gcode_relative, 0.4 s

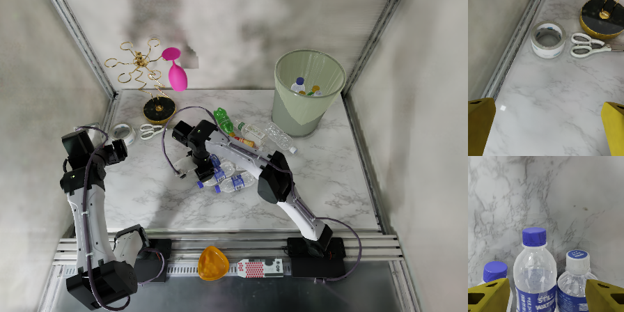R 258 111 112, -3 15 -99, 85 53 6, 53. L 273 403 251, 74 23 -63, 30 -96 0, 81. Camera -166 -6 965, 50 -1 -87, -1 -100 1

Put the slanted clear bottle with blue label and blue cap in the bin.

T1 G91 G1 X0.1 Y-0.5 Z0.5 A0.0 B-0.2 C-0.2 S53.2
T2 G91 G1 X0.0 Y0.0 Z0.0 A0.0 B0.0 C0.0 S82.1
